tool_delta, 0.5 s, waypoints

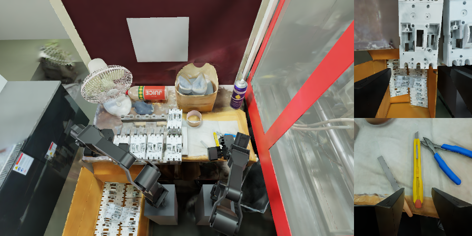R 208 919 384, -14 83 54, 99 7 14, 37. L -315 820 327, 4 99 17, 100 -3 -6, 80. Camera 978, -2 85 53, 100 2 0

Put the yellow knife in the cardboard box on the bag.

R493502540506496505501 L500500500500500500501
